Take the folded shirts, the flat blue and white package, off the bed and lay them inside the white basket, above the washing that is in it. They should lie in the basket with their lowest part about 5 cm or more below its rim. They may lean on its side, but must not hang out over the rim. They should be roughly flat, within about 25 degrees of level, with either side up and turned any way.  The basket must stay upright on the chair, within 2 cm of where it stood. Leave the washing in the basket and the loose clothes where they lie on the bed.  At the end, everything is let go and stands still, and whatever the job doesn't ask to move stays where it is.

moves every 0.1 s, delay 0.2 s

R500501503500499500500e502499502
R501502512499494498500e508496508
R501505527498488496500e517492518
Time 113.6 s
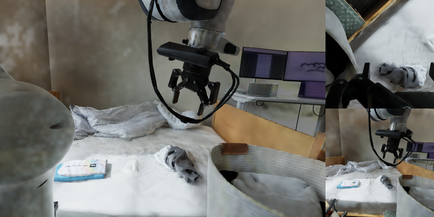C511 R517527371488596526426474562089e434444278

R502509546496479493500e527488533
R501515565495471491500e537484550
R498521584493464489500e543483569
R491530601492457488500e545486586
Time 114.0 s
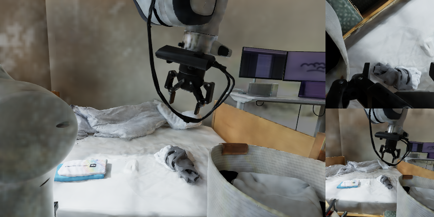C511 R515529379489596524417478552089e437443281

R478539615492451487500e542491601
R462550626492445487500e535500614
R473540593493460490500e523503589
R458548596494457491500e515512594
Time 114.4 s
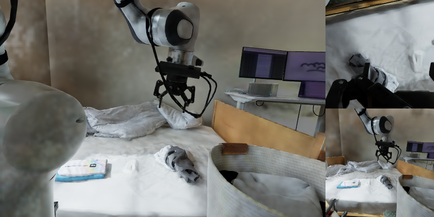C511 R506536406492599515401490512089e447440299

R439556600495451491500e504521597
R453542578497461493500e501519574
R428556585497455493500e491528583
R405570586497448492500e479538589
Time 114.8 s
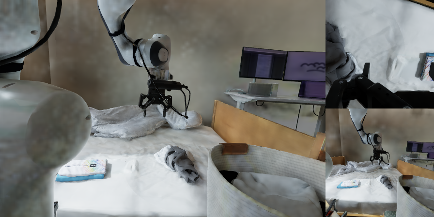C511 R488551434495600507405498468089e450442325

R427555566498460494500e481532569
R407568564498457494500e471542572
R393578556499452495500e462551570
R420559543500462496500e470541553
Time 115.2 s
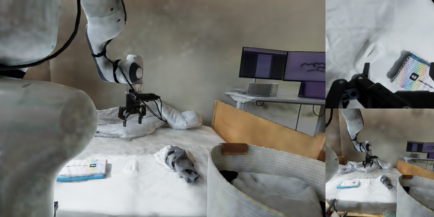C511 R459569453498600503429501430089e445450345

R404569536499460496500e462549552
R396575526499458497500e457554547
R385581517500455498500e452560543
R416561514500468499500e463547532
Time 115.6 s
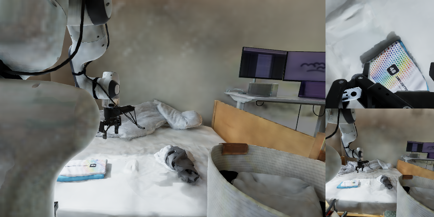C511 R427590462500600501464501407089e434461360

R424559507500471499500e465547526
R436551505501473499500e470543520
R442544503501475500500e474538516
R456533504501481500500e480531512
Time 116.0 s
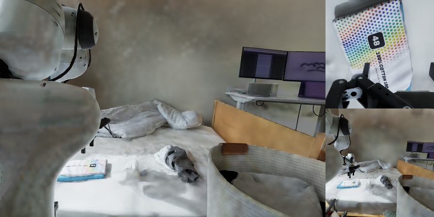C511 R397610460500600499499499400089e422474369

R475520508501488500500e488521508
R491508512502493500500
R500501514502496500500
R502499513502498500500
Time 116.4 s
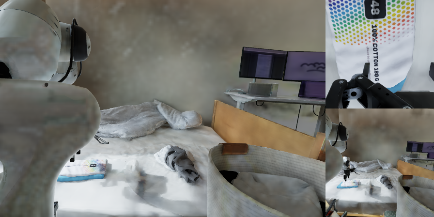C511 R383621457500600498516498401089e415481372

R502499512
R502500510
R502501509
R502502506
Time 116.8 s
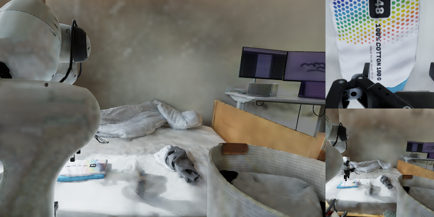C511 R383620459500600499517499402089e415482372

R501502503
R500502501
hold
hold
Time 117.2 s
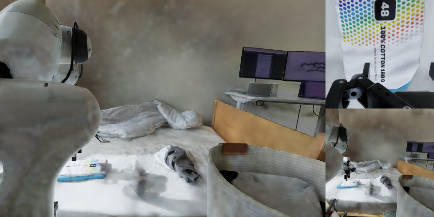C511 R384621461500600500518500402089e415483373

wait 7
R488501498
R477503498500500501500
R464505498500500502500
R455509499499501502500
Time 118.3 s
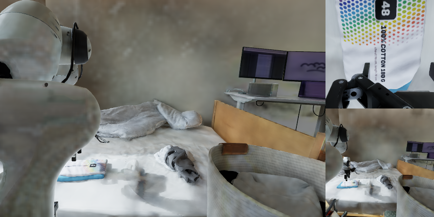C511 R383621461500600500519500402089e415484373

R460510499
R459512500499502502500
R458512500498503502500
R460511500498503502500
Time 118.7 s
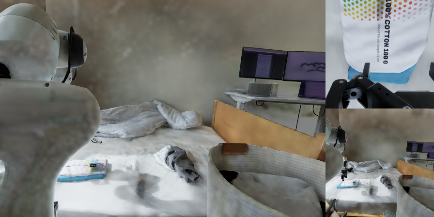C511 R371622460498600501521501402089e411486373

R457511500498503503500
R454511500498503503500
R456510500497504503500
R454511500497504503500
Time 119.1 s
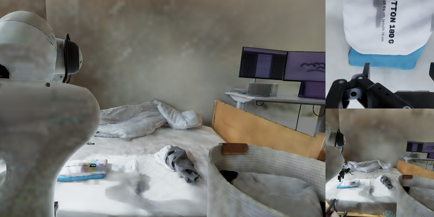C511 R359624459495600501522502402089e407492373

R452511500497504503500
R460510501498503503500
R465516501498503502500
R469521501497504502500
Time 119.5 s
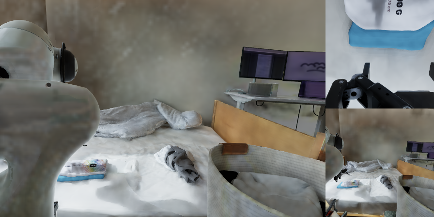C511 R346626459493600500522501402089e403498373

R478528501497504502500
R485533502498504502500
R492536502498504502500
R495537502498504502500
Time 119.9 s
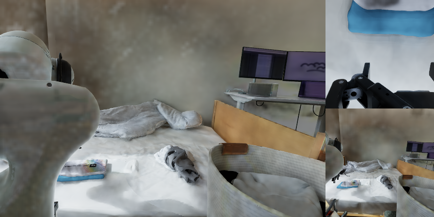C511 R339632459493600499522501402089e400505373

R500530504499503501500
R504524506499503501500
R511514508500503501500
R516506510500503500500
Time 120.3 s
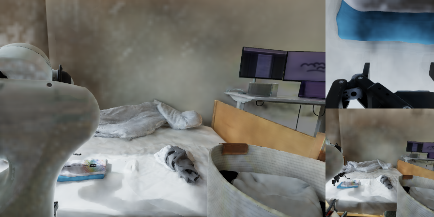C511 R340642458493600498522500402089e400513374

R520501510
R521500509501502499500
R526499507
R531497505501500498500
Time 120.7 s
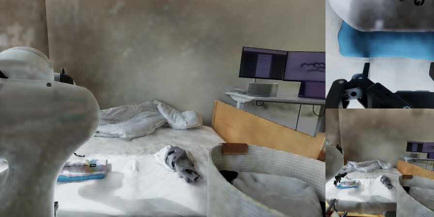C511 R345644460494600498519500402089e401515375

R540497504500500497500
R551497504500499496500
R542497501
R543497500
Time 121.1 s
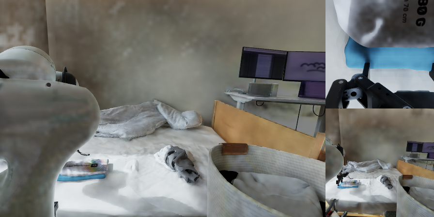C511 R352644464496600500519500402089e403514376

R545497499500499498500
R535497497
R541498497
R547498498499500497500
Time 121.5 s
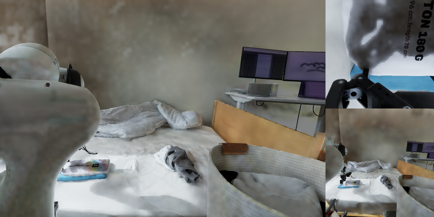C511 R363644467498600500519501402089e407512378

R539498496
R541498497
R542498497
R539498497
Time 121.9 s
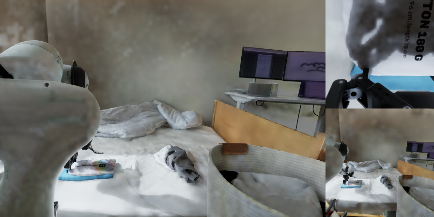C511 R372644468499600500518501402089e410509379

R537499497
R532499496
R529499495
R521499494
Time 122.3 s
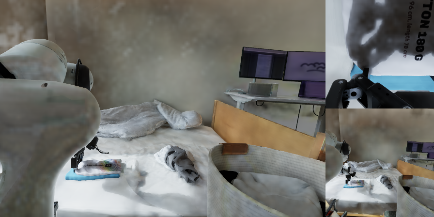C511 R381644470499600500518500402089e413508380

R516499493
R510491492
R505483491
R505463491
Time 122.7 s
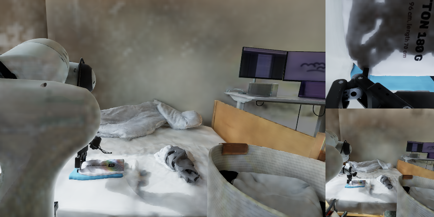C511 R385644471500600500518500402089e415507381

R505445491
R512427492
R519417490
R519436486497499499500
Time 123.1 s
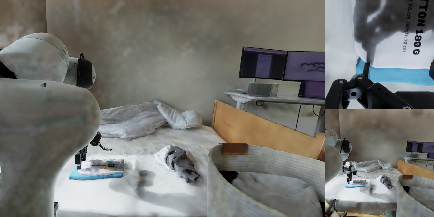C511 R384636472499600502519502402089e415502380

R516460483497499499500
R512483481497499499500
R509497482497500499500
R507501484497500499500
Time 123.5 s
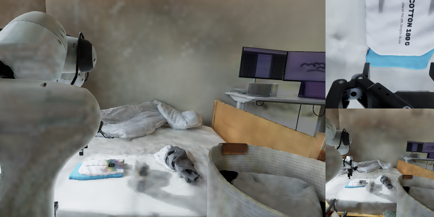C511 R387618474499600502519502402089e418489376

R506499488
R504496492
R503494495
R502494498
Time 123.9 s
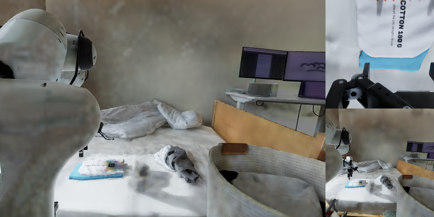C511 R389619470500600500519500402089e418488376

R501496499
hold
hold
R500503500
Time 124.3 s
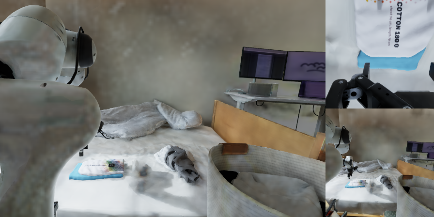C511 R389617469500600500519500402089e418486375

R499503500
R499502501
R499502502
R499502502
R499502502
R499502502
R499502502
R499502502e500502501
R500503503501503500500e500503501
R501504505502508500500e500503502
R502506507503513501500e501504502
R503507510504519501500e501505503
R504509512505524502500e502506504
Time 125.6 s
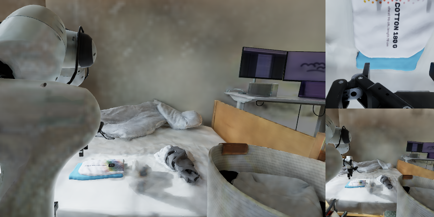C511 R390618469500600499517499401089e418486375

R505511513506529503500e502507504
R507512514507532504500e503507504
R507512514508535504500e504507504
R508512513508537505500e504506504
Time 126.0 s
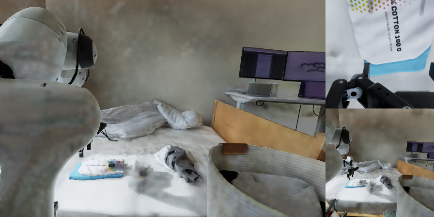C511 R391620471500600503495503400089e419487376

R508512512508539506500e504506504
R509511511508540507500e504505504
R510511511508541508500e505505504
R510510510507541508500e505505504
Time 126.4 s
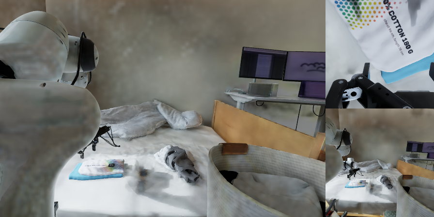C511 R394623475499599510461509408089e419489377

R510509510507540509500e505505504
R510508509507539509500e504505503
R509508509507538510500e504505503
R509507508507536510500e504505503
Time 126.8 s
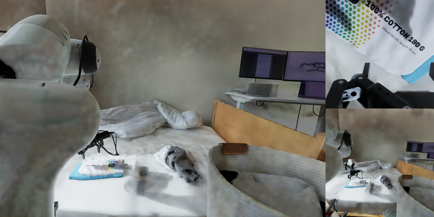C511 R397626478497598517429510430089e420491378

R509507507506534510500e504504503
R508506505506531509500e503504502
R507504504505527509500e503503502
R506503503504523508500e503502501
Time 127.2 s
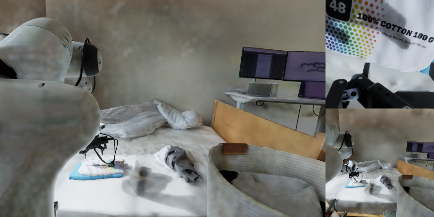C511 R400628481496597524409507458089e421493379

R504502503504518506500e502501501
R503501502503514505500e502501501
R501501501503510504500e501500500
R501500500502506503500
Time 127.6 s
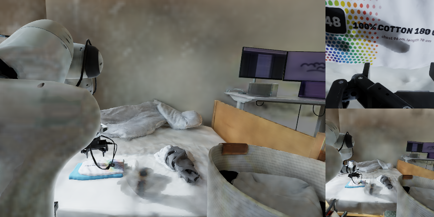C511 R402629482496596527403502477089e422494380

R501500500502505502500
R501500500502504502500
R501500500502504502500
R501500499501503502500
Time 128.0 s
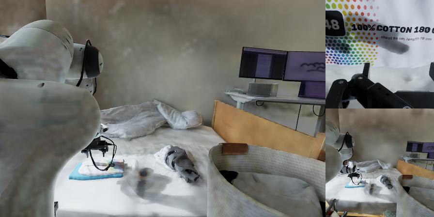C511 R402630482496596528402501481089e422494380

hold
hold
R498499499
R497499499
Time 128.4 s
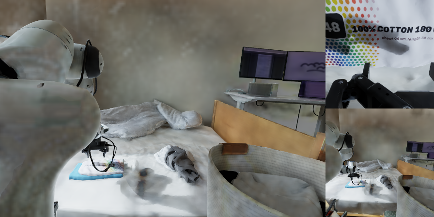C511 R402630482496595529401501484089e422494380

R498499499
hold
hold
hold
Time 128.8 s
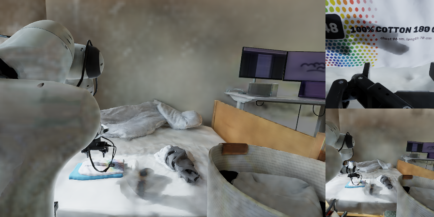C511 R402630482495595529401500484089e422494380

hold
R500498512501500500500
R499497525
R499496539503499500500
R499499550503499500500
R499504545
R498515541
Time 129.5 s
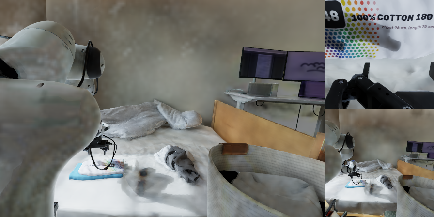C511 R402627488494595532401499485089e423495380

R497523538501497499500
R497533528501497499500
R497540520501497499500
R498543512501497499500
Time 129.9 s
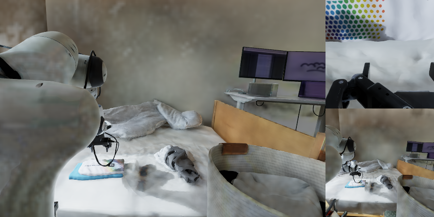C511 R402628497494594533401499486089e424503383

R498543509501496499500
R498531502498496499500
R499520497496496498500
R501510491494497498500
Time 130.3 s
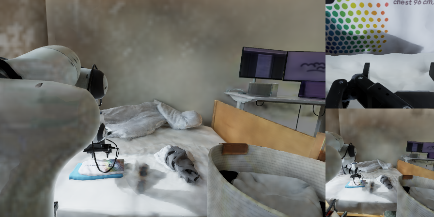C511 R403639498494595532401499486089e424512384

R502504485491497497500
R502501478489494496500
R502499471486492496500
R503498459483488495500
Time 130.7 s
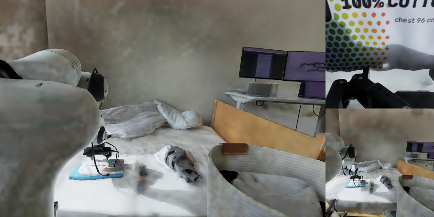C511 R403643494495596528401499485089e424514385

R504497449480486495500
R505497456484488495500
R508498453487487495500
R511499449489485495500
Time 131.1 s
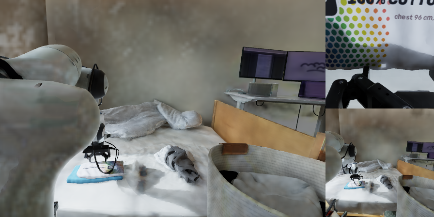C511 R403643486496599514402499478089e425510384

R511500455491487496500
R514499451492486496500
R516498448493485496500
R514497456494487496500
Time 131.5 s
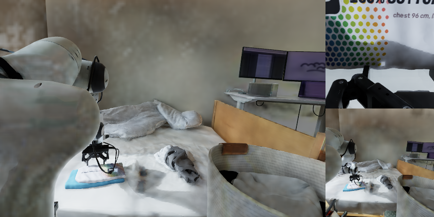C511 R403643476497600505405499469089e425504383

R516497454496486497500
R517497451498485497500
R515497459499488498500
R519497455498487498500
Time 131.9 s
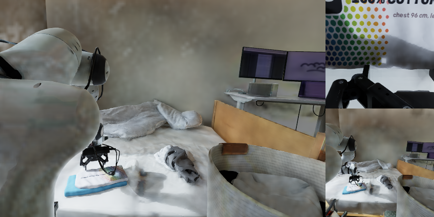C511 R406643465498600501409499459089e426498382

R521496452498485498500
R519496460499487498500
R522496457499487498500
R524496454499485499500
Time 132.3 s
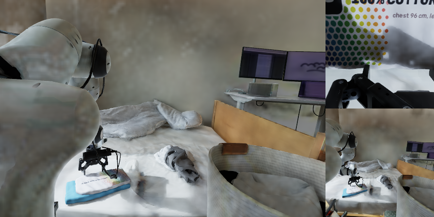C511 R409643455499600501414499450089e428491380

R520497462499487499500
R524497459498487499500
R526497457498486498500
R522497464499488498500
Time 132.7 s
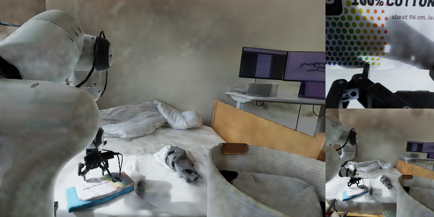C511 R414643445499600501419500441089e431486379

R527497463499490499500
R531497462499492499500
R528497469499493499500
R531497468499494499500
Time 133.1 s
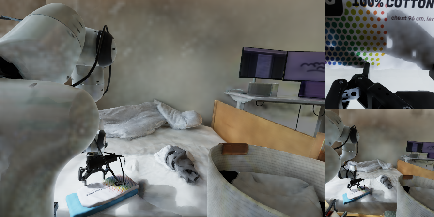C511 R419642436499600501424500435089e434482377

R533497467499495499500
R532498469499496498500
R531499471499497498500
R527499476499498498500
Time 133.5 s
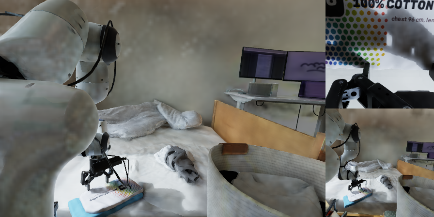C511 R426642429498600501426499433089e438479376

R524499480499499498500
R518500486
R514501490
R509493495499497499500
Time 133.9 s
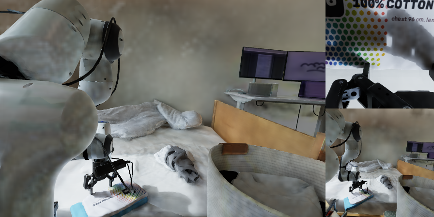C511 R432642423499600500425499434089e441478375

R506486498499497499500
R506466498499497499500
R505448498499497499500
R509429492499497499500
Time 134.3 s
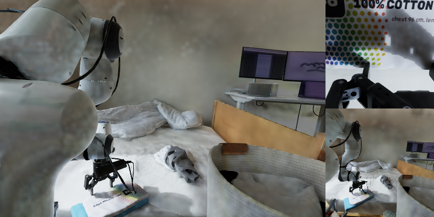C511 R433641422499600501424500435089e441476374

R514417486498496499500
R515435484498496498500
R513457484498497498500
R508480486498497499500
